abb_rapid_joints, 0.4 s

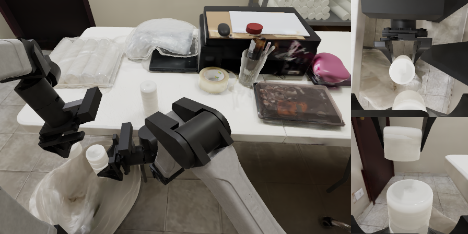R joints 43 149 66 75 -55 -6, 275 236 -58, -14 99 -8, 99 14 -2, 51. L joints 17 97 71 -71 12 99, 261 292 71, -5 -24 -97, -99 -15 9, 51. Camera -19 -16 514, 67 5 -74, 7 -100 -1
T_ROB_R: MoveAbsJ [42.8,149.0,65.7,75.2,-55.1,-5.7], vmax, fine, tool0;
T_ROB_R: g_MoveTo 51.3;
T_ROB_L: MoveAbsJ [17.0,97.1,71.1,-70.9,12.2,98.7], vmax, fine, tool0;
T_ROB_L: g_MoveTo 51.0;

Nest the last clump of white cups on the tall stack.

T_ROB_R: g_MoveTo 48.2;
T_ROB_L: MoveAbsJ [13.6,94.5,67.9,-65.9,13.0,94.9], vmax, fine, tool0;
T_ROB_L: g_MoveTo 47.0;
